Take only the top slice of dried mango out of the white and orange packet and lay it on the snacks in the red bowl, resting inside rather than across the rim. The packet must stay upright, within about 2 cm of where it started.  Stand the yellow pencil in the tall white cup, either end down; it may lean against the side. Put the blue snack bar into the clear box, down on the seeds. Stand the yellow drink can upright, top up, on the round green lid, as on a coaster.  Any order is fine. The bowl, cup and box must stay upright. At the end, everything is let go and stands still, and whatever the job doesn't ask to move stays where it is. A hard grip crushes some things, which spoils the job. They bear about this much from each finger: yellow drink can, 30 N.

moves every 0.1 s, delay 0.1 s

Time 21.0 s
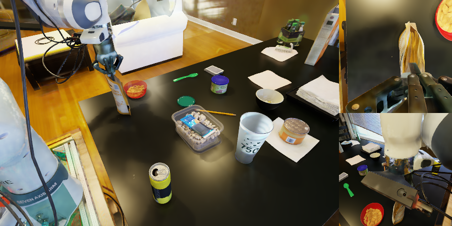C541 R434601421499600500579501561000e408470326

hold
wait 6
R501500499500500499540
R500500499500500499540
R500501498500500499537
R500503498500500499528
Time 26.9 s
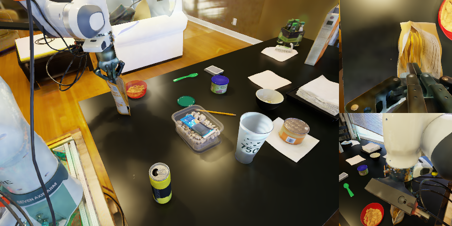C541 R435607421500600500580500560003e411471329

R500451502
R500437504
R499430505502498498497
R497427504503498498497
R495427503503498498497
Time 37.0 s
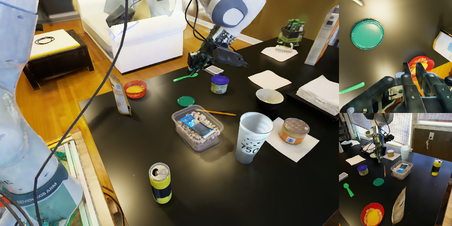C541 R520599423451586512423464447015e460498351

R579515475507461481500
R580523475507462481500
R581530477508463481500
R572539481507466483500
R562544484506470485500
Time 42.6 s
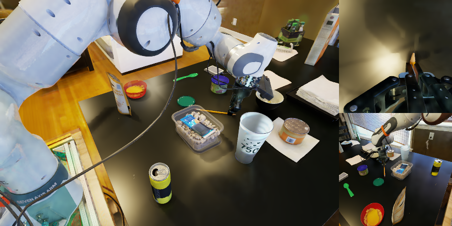C541 R560642411484599504476500403005e477525354

R498502497499500501495
R498502497499500501495
R498502497
R498502497
R498502497
R498502497
R498502497
R498502497
R498502497
R498502497
R498493497
R498484497
R498465496
R498446496499500499495
R492423488495502493495
R485406479491505488495
R475399466486508481495
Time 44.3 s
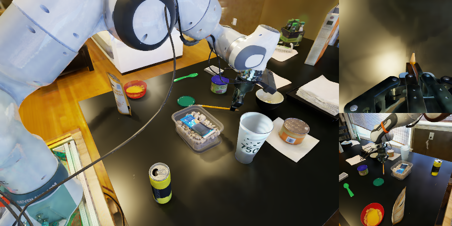C541 R563631411490599503474500404005e472518354

R466398457484509477495
R460401448482511473495
R457406441482513472495
R459411436482514470495
R462415434483514469495
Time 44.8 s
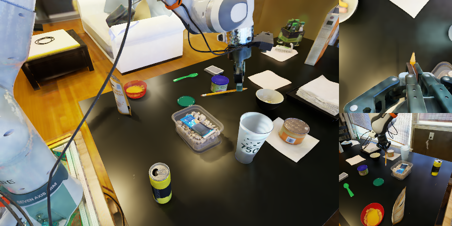C541 R559597398525594476458488410005e452492351

R469420431484513468495
R474423430485513468495
R481427425485514470495
R487428424485514470495
R497434423486513472495
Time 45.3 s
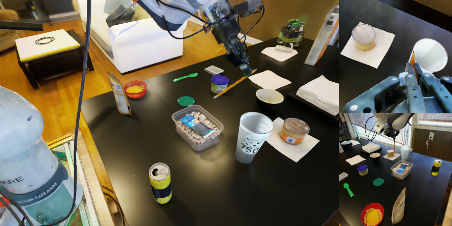C541 R557570376555567450440490421005e436478341

R505440423487512474495
R510454430490510479495
R513465437492508482495
R510478452495506488495
R506487464497505492495
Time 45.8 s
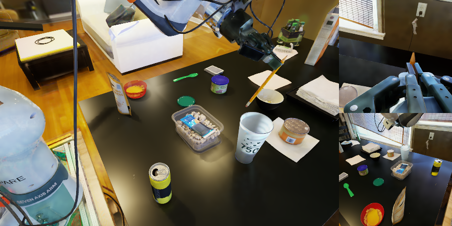C541 R564555354564541435430498429005e433475335

R501493475498503495495
R498497483498503496495
R496501487499502497495
R496504488
R496501488
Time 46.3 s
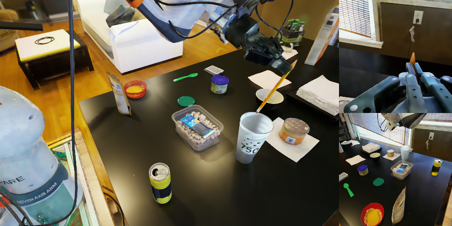C541 R565556350564538433428500431005e434476336

R496498489
R496495489
R496493489
R496493490
R495494492
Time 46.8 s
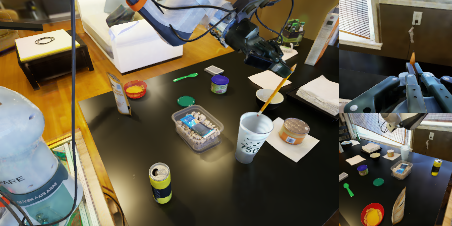C541 R566557349564537433427500431005e435476336

R494495495
R495496497
R496498499
R498499501
R499500502
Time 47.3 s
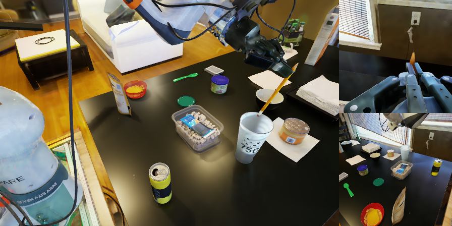C541 R564556347564538433427501431005e434475334

R500501503
R501501503
R501500502
hold
hold
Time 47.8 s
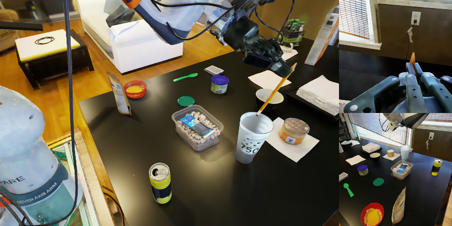C541 R564556347564537433427500431005e434475334

R502501500
R502501500
R502501500
R502507500
R502513500
R501526501
R501537501
R500551503
R501560504
R501563504
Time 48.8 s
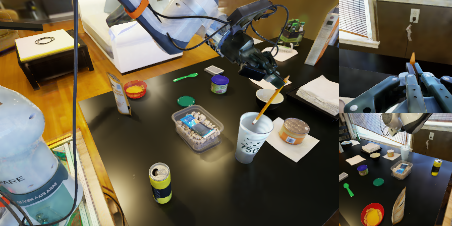C541 R563568348563537432427499432005e436478340

R502562503
R503556502
R504551502
R504544502
R505539503
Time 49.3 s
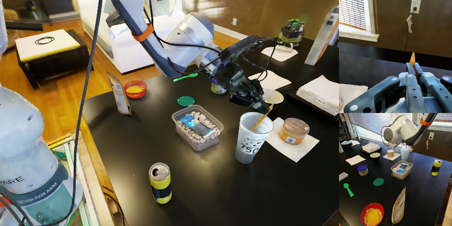C541 R561588348563536431427499432005e442484349

R506531503
R507526504
R508520504
R508515503
R508510503
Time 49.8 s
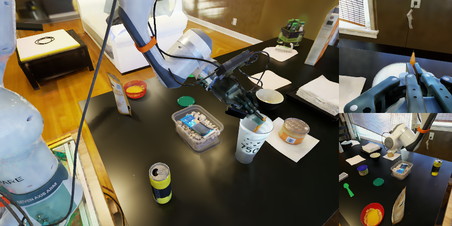C541 R561597349563536431427499432005e445489354

R507507502
R507505502
R506505502
R506505502
R506505502
R505504501
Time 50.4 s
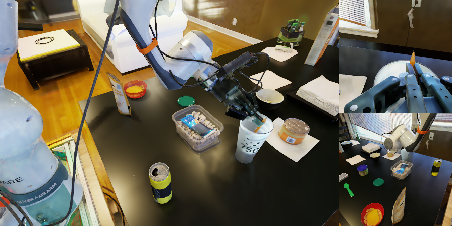C541 R562598349564536432427500431005e445489355

R504503500
R502502501
hold
hold
hold
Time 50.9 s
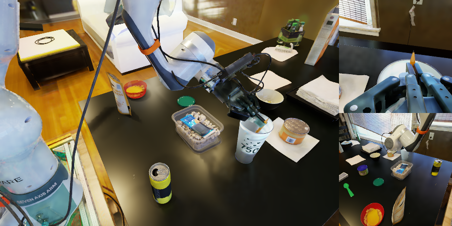C541 R563599349564537433427500431005e446490355

hold
hold
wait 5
R499499499499500500540
R499499499499500500540
R500499499499500500540
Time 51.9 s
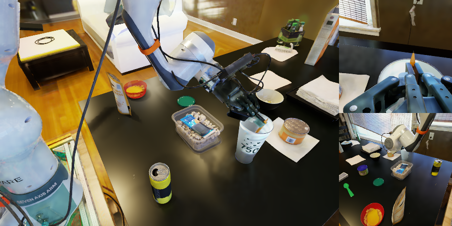C541 R563599350564537433427500431016e446490355

R500498499499500500540
R498490501499500500535
R497481502499500500526
R494467504500500501516
R490456506501500502507
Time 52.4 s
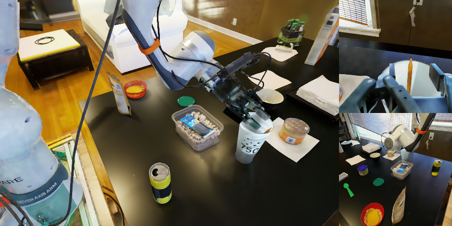C541 R563597350564536432427501431061e445488353

R479454502505500505500
R467458496508501509500
R444471483514503515500
R426481473519503519500
R412493467525503523500
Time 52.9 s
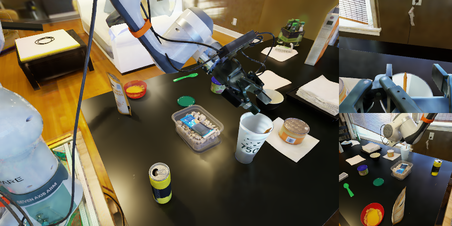C541 R556583349560546435426502433061e437479339

R405501464529502526500
R402509462534502528500
R401512463536501529500
R401515465538501528500
R401517469539501528500
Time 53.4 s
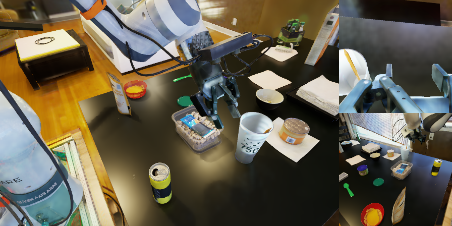C541 R526586333535581453420499440061e420471307

R404519474538500525500
R407520478537499523500
R416521484533499519500
R423520488529499516500
R441516497522498511500
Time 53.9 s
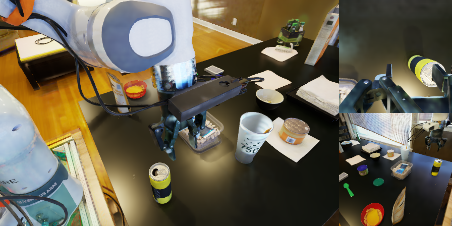C541 R497594318507599484417497444061e400478278

R456512503517497508500
R472508508512497505500
R482507509509497504500
R489508508506498503500e496510487
R492510507505498502500e501507490
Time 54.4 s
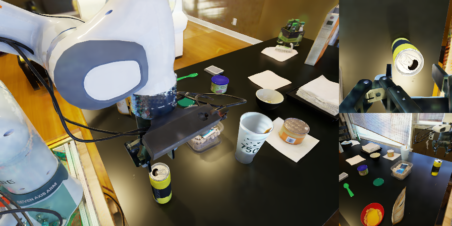C541 R488599317501600496417499444061e390485268

R495507507505498501500
R497504507504498500500
R499502507504498500500
R499501507503497499500
R499501508503497499500
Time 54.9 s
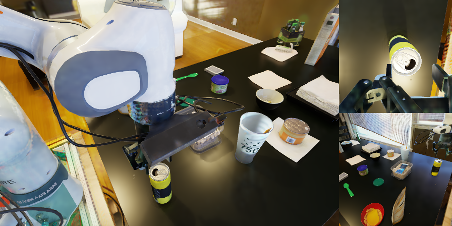C541 R486600317499600497417498444061e391486267

R500500508503497499500
R499500506503498499500
R500499504
R500499502
hold
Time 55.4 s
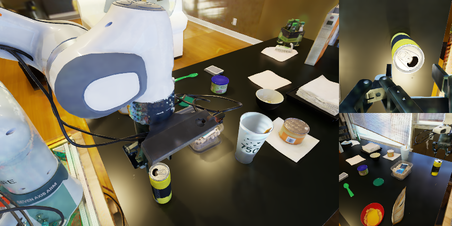C541 R486601318500600499418500442061e391487266

hold
hold
hold
hold
R500507498499500501527
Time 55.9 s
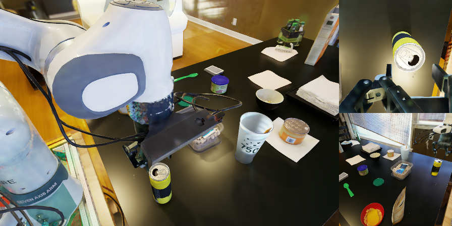C541 R486600319501600500418501442061e390487266

R500512498499500501527
R501522497499500501524
R502530496499500501515
R502534495498500501505
R502535495
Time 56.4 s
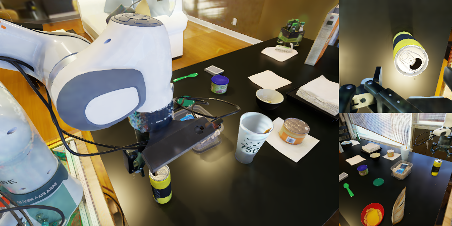C541 R486607319501600502419502442087e394485267

R502531495497501501500e537481519
R502528494497501501500e535483518
R502521495497502501500
R503516495497502501500
R503510495497503500500
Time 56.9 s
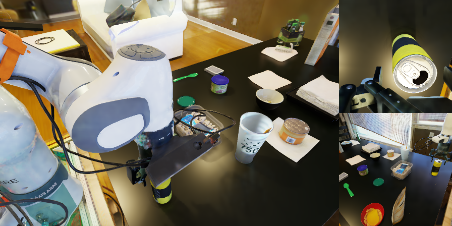C541 R486616319500600502420502440087e403481271

R504506495497503500500
R504504495497503500500
R504502496497503500500
R504502496498503500500
R504501496498503500500
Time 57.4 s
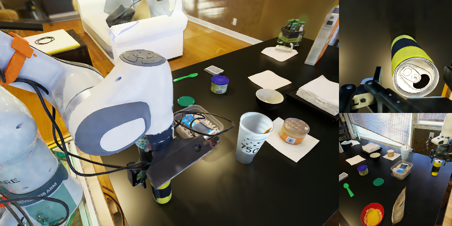C541 R486617319500600502420501441087e405480273

R504501496498502500500
R504501497
R503500498
R501500499
hold
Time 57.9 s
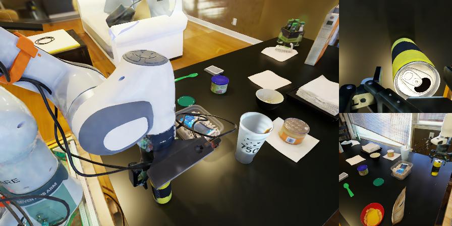C541 R487618318500600500419500442087e407479274

hold
hold
hold
R500499500500500500468
R500499500500500500468
R500499500500500500471
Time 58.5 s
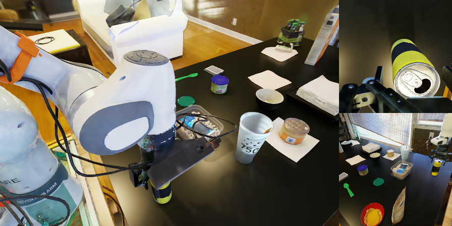C541 R487618318500600499418500442074e407479274

R500499500500500500481
R500499500500500500491
Re497504492
Re497505491
R499499501
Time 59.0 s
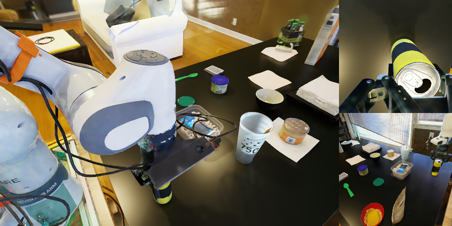C541 R487618317501600499419500442056e406479273

R498493501
R498487501
R500477501
R500468501
R499465501
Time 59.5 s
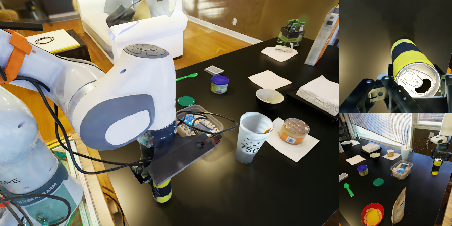C541 R487613317500600497419499441056e403482269

R497465502
R496469502503501501500e469523479
R495473502503500501500e475521482
R495479503503500501500
R495483503
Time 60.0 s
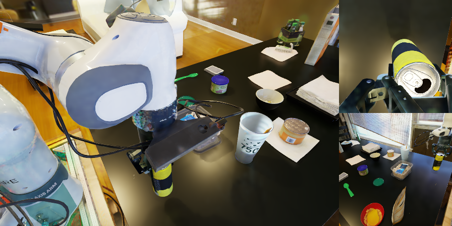C541 R488603317501600498418500443056e394488263

R495489503
R495493502
R495496502
R496498501
R496498501
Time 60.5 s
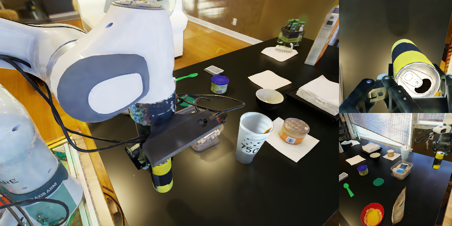C541 R488600317502600499418501443056e391491261

R496498501
R497499500
R498499499
hold
hold
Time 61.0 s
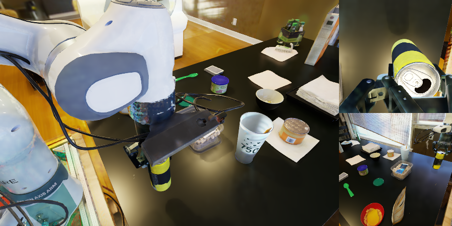C541 R487600318500600500418500443056e391491261

hold
hold
hold
R500498501
R500495502
R498489512500502500500
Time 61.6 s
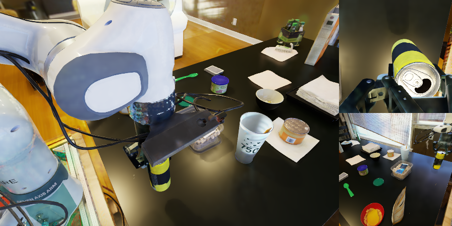C541 R487599318500600500418500442056e391490261

R497483522500504500500
R496477546500510500500
R495472566500515499500
R497473582499519499500e547480511
R500476587498521500500
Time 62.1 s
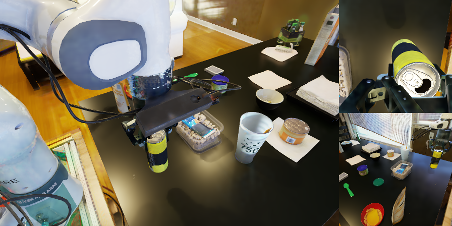C541 R484591335500600502413501451056e396487264

R505483588498523501500
R512488588497524501500
R519494588496524500500
R524499589495523499500
R529505589495520499500
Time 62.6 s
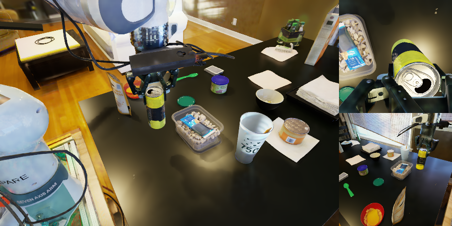C541 R484584368498600504403499475056e413478279

R533509590495518498500
R537514589495513498500
R541517588495509497500
R546522586495506496500
R550526584496503496500
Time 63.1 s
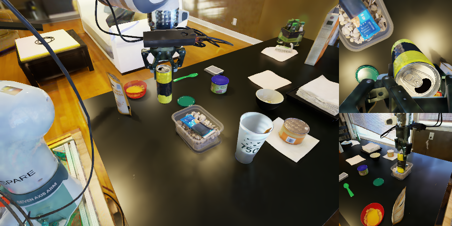C541 R491586401496600503401496490056e424472315

R554533580496501496500
R557538578496500495500
R555544568495500495500
R551548559495500496500
R541546541496500497500
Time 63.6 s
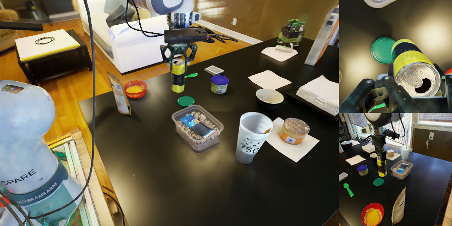C541 R505597429498600503400499491056e427480350

R532542527496500498500
R522536514
R515532507e515520518
R510527503e512514511
R509523501
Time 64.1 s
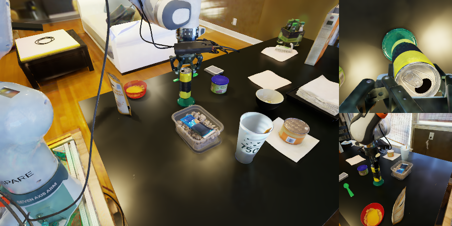C541 R511612436498600499401498490056e431492365

R509517500
R509514500
R508509501
R508506501
R508504501
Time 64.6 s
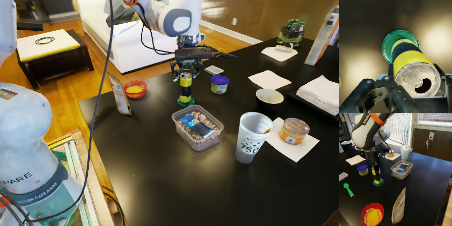C541 R511616436498600499401498490056e433494367

R508503500
R508503500
R506503500
R504503500
R502502500
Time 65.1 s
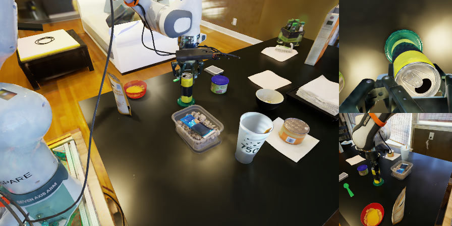C541 R513616436500600500400500490056e434494367

R501502499
R501502499
R501502499
R501502499
R501502499
R500502499
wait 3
R500501499500500500532
R500501499500500500532
R500500499500500500529
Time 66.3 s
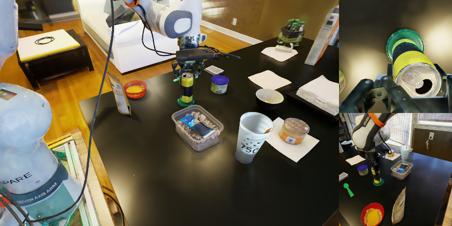C541 R513617436500600499400500490067e434495368

R499497500500500500520
R499487501501500500510
R499480502
R498468501
R497458498
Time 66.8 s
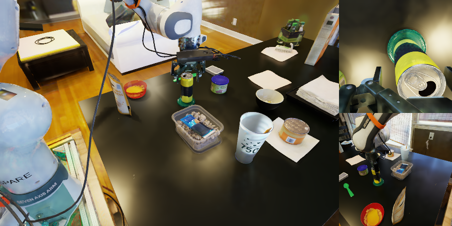C541 R514616437501600500401501490087e434494367

R496451495
R494447494
R492450494
R491455494
R491462493
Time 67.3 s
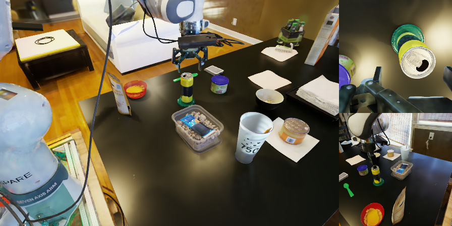C541 R515601438501600501401502490087e433490363

R491468493
R492475493
R492479493
R493485493
R493489493
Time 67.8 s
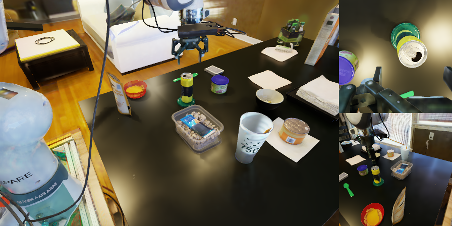C541 R515594438501600501401501490087e432487360

R493491494
R493492494
R493492494
R494492495
R495494497
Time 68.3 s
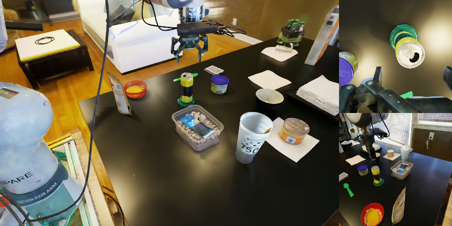C541 R514592437501600500400501490087e431486359

R497496497
R498500498
R499502498
R499503499
R499502499
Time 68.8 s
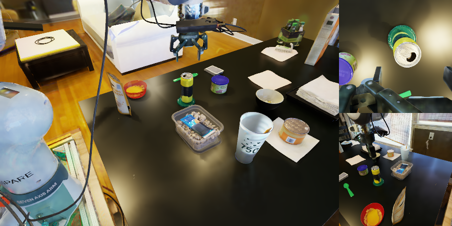C541 R513591436500600499400500491087e431486358

hold
hold
hold
hold
hold
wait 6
